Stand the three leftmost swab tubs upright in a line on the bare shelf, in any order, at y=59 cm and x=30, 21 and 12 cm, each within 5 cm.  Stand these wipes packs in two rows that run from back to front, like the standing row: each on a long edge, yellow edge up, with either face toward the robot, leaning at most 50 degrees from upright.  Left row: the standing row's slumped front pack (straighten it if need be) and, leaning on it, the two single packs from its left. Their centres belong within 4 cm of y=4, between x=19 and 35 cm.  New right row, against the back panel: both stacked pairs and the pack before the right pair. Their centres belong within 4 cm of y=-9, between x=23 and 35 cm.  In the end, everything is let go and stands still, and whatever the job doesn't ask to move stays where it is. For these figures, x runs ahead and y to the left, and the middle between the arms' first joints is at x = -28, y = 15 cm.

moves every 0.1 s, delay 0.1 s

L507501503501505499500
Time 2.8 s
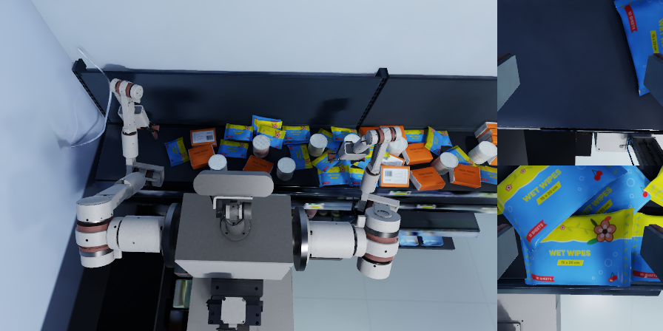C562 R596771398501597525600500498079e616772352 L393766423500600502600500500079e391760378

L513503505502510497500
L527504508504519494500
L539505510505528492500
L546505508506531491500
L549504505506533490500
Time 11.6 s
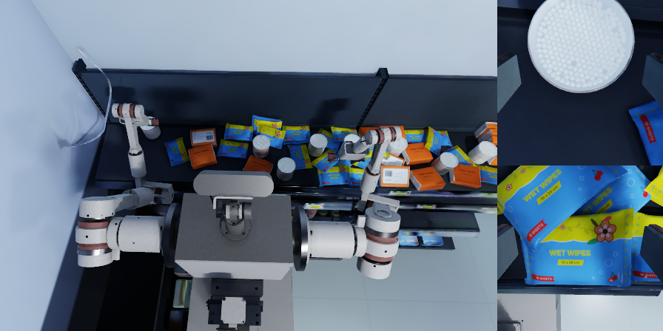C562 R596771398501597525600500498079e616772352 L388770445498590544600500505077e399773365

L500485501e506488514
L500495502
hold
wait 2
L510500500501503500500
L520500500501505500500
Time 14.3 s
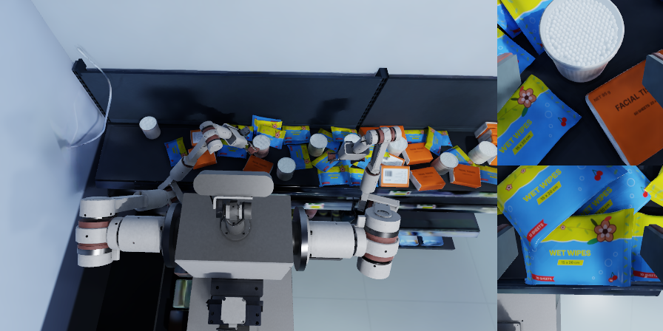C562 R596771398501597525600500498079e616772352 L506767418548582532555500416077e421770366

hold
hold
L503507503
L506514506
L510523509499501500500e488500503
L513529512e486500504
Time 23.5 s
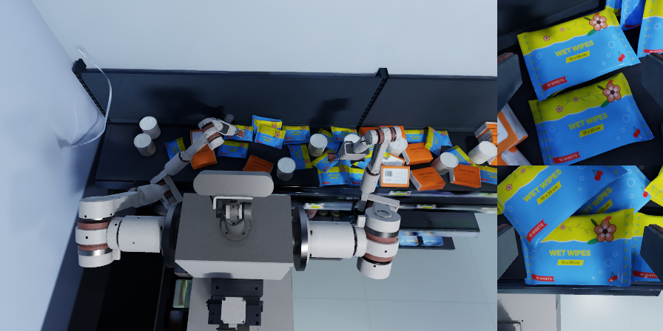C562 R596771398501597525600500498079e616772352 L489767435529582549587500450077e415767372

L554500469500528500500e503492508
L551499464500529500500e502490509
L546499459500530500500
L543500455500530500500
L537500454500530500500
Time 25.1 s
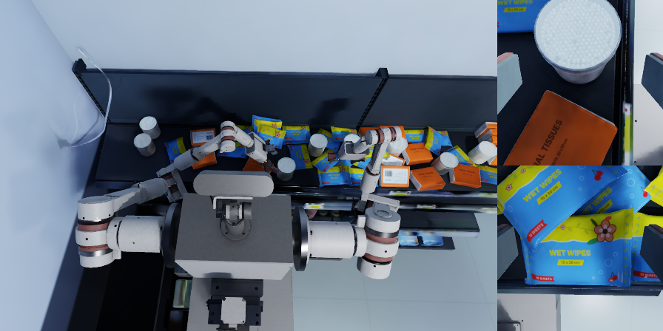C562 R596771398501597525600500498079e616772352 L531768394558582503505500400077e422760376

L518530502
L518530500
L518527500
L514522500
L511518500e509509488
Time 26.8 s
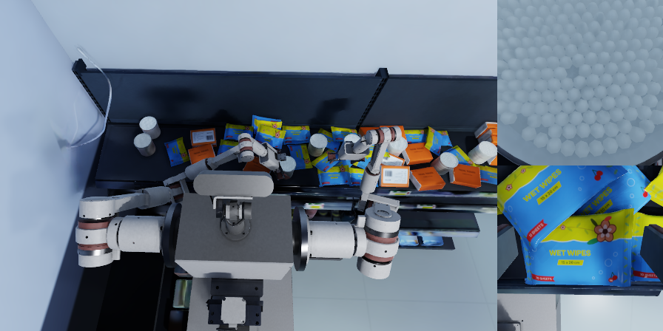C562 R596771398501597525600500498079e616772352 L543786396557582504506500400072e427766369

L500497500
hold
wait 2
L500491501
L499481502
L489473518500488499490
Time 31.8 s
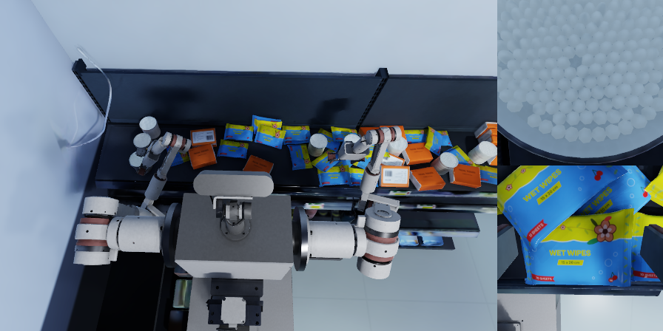C562 R596771398501597525600500498079e616772352 L383788403445583511520501598077e399786346

L516475499500500493500
L513467500500500493500
L509459500499500493500
L505465502500500495500
L503474503501500496500e515482522
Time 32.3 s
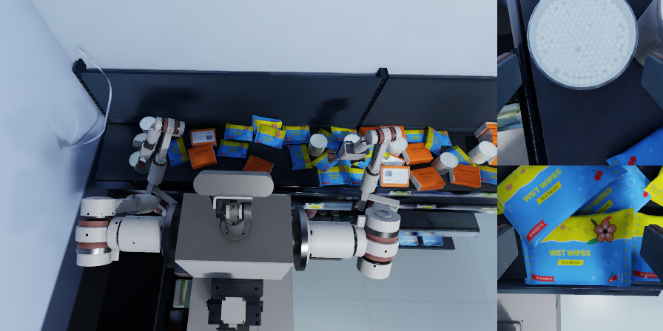C562 R596771398501597525600500498079e616772352 L390771402456590509521501598077e406777360

L501487501e509490511
L501496501
hold
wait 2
R491501503501500500500
R481501507503500500500
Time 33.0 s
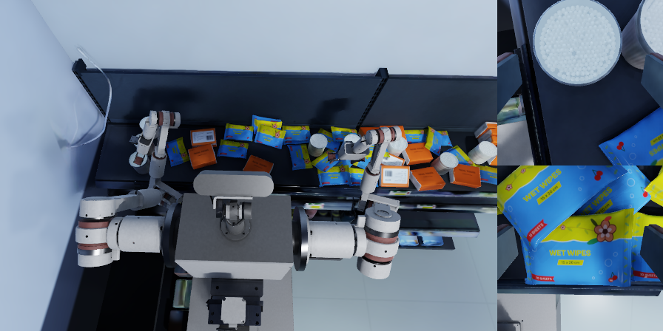C562 R595771398501597525600500497079e615773352 L390766402459591509521500598077e410773365

R462502513506500500500
R446503519508500500500
R439504520509499500500
R437504520509499500500e468504504
R436504520509498500500e469503504
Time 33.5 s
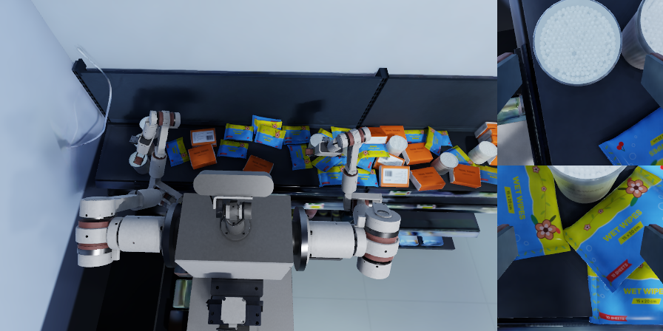C562 R571772408502592538600500496079e601775355 L390766402459591509521500598077e410773365

R437504521509498499500
R437504520509499500500
R436504520509499500500
R439504519508499500500
R441504518508499500500
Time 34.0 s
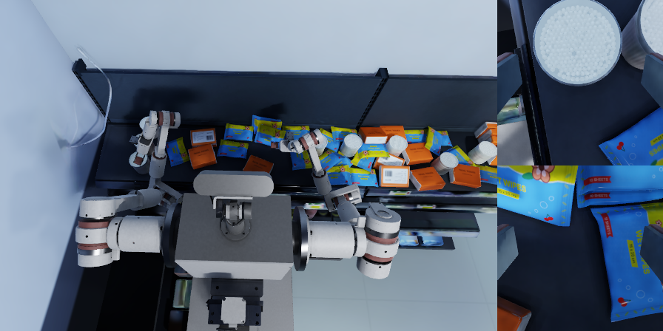C562 R538774421502584555600500497079e584777356 L390766402459591509521500598077e410773365

R457503513506500499500
R473502507504500499500
R487500504
R497500500
hold
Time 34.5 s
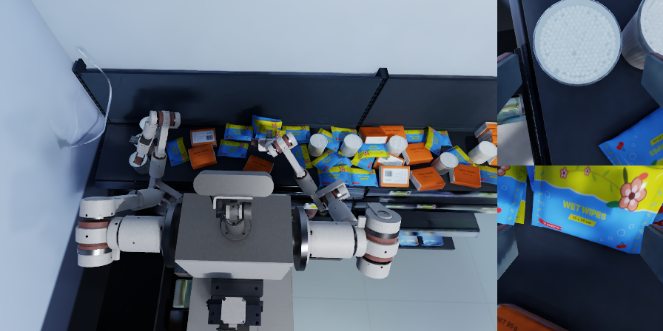C562 R521775427502579562600499498079e574776356 L390766402459591509521500598077e410773365

hold
R500505498494500500500
R501509496488500500500
R503516492477500501500
R504524488467500501500
R503523488467500501500
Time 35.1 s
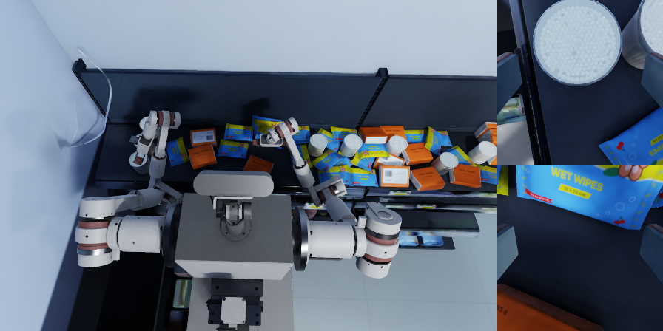C562 R523782424502593538600499497079e570772360 L390766402459591509521500598077e410773365

R503522489468500501500
R502523496480500500500e499488512
R500524502492500500500e506499503
R502516509497500500500
R501505516
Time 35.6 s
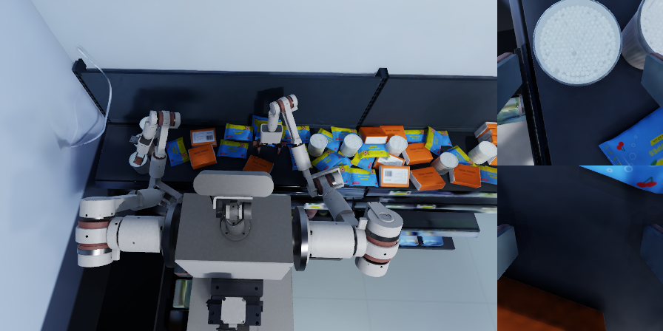C562 R523794421499600499600501498079e566765367 L390766402459591509521500598077e410773365

R500501518
R501500518
R498499517
R495499516
R493500515
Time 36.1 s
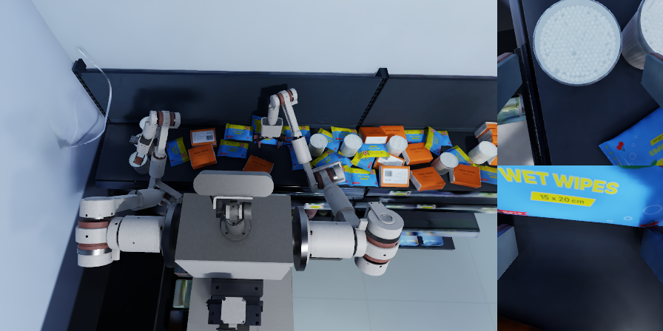C562 R524795431500600499600500497079e567760371 L390766402459591509521500598077e410773365

R492500514
R493499512
R493499512
R496499507
hold
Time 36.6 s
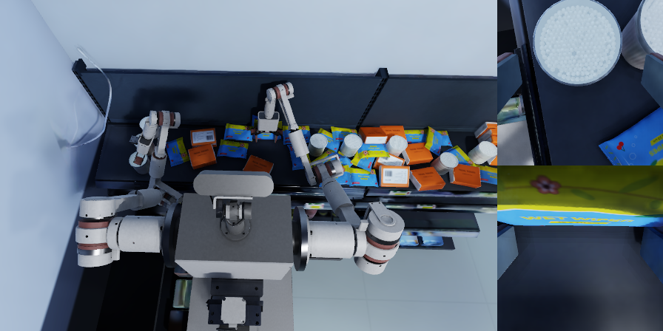C562 R521795438500600499600500497079e564755375 L390766402459591509521500598077e410773365

hold
hold
R500495493
R501491486500500499500
R503477486501500499500
R506464488502500500500
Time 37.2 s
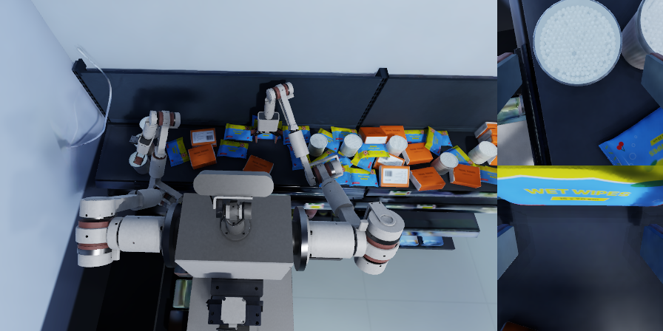C562 R521791434500600499600500497079e565756374 L390766402459591509521500598077e410773365

R524465486506498500500
R541471481510497500500
R552483478512497501500
R558492475513496501500
R558508475512497500500
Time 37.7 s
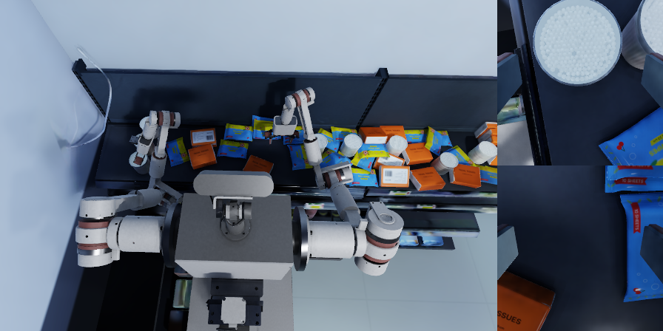C562 R538776423499599515600500503079e577763370 L390766402459591509521500598077e410773365

R554521477512497500500
R539519482508498500500
R526514488504499500500
R512507494
R503503498
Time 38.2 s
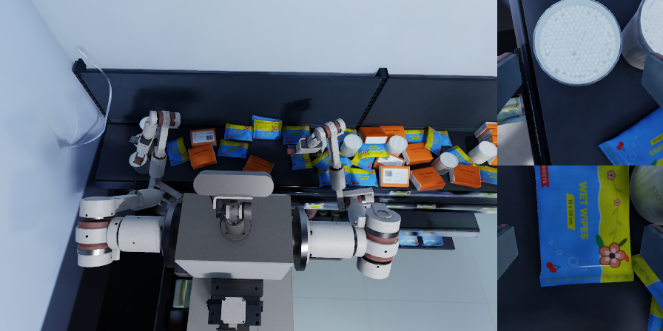C562 R559783413498595530600499508079e597776355 L390766402459591509521500598077e410773365

hold
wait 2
R499506501500499501500
R499513503500498501500
R499518504
R499521505500499500500
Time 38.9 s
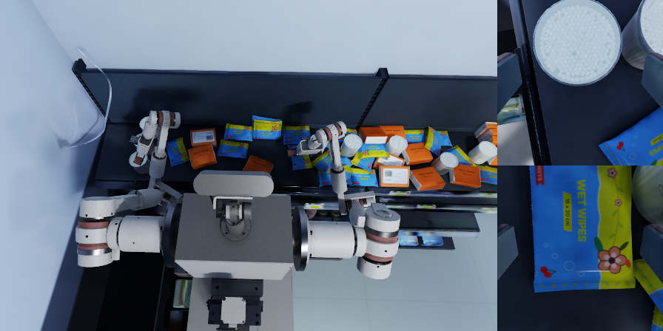C562 R558787414497595531600500510079e599778352 L390766402459591509521500598077e410773365

R500518504
R501513502
R500511502
R499510502
R499504501500500500485
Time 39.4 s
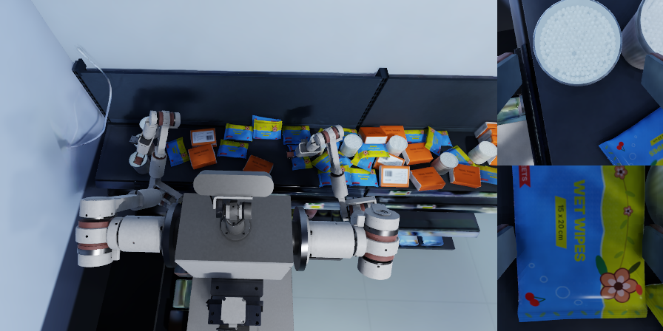C562 R558794417497595531599500511079e600781347 L390766402459591509521500598077e410773365

R500499499500500500485
R500499499500499500488
R500500500500499500490
R497495500500500500491
R493489500500500500491
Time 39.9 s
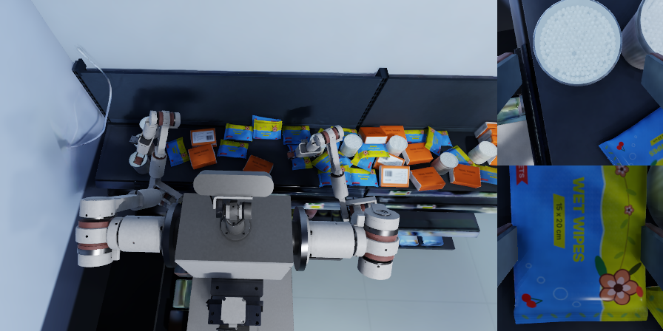C562 R559794417497595531599500511074e601781347 L390766402459591509521500598077e410773365

R495485501
R498483501
R499490501
R499497501
hold
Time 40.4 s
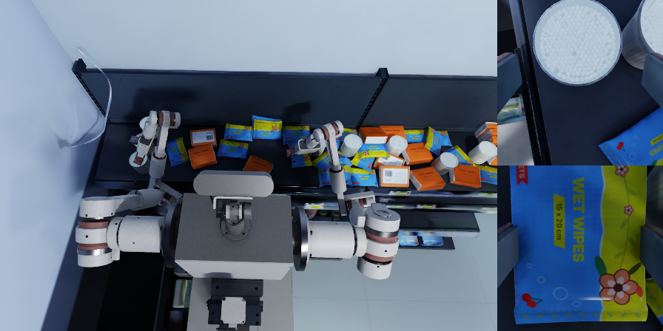C562 R557789417497595531599500511073e598778352 L390766402459591509521500598077e410773365

hold
R499493493499502500490
R498486487499504500490
R494491476500507500490
R491498465500509500490
R492513472500506500490
